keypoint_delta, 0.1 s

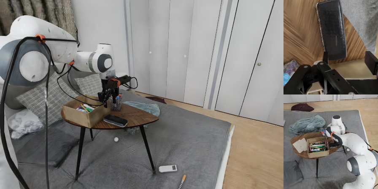R -193 430 821, -1 100 0, -59 0 -80, 65. Camera 567, 0 41 91, 100 1 0

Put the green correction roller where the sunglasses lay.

R468495514503500491499500505
